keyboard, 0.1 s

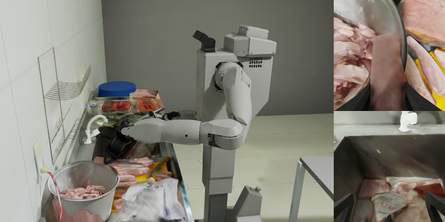R -149 854 1959, -91 39 -14, -14 2 99, 89. L -274 725 1318, -51 84 20, 35 -2 94, 39. Base. Camera 950, 0 34 94, 100 0 0

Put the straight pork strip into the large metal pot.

L> a16 f2 s16 q1 x10
